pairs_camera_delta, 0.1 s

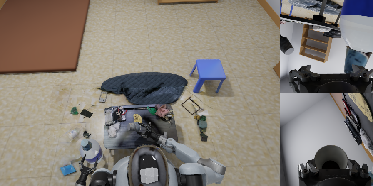R -23 264 1345, -88 -46 11, -35 79 51, 76. L -354 465 1268, 27 -86 44, -93 -12 34, 101. Camera 1667, -1 -55 -84

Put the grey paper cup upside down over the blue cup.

R: grip=-23 | L: position x=+60 y=-19 z=-8 rotation rx=-3.5 ry=+8.8 rz=-0.4 grip=+1
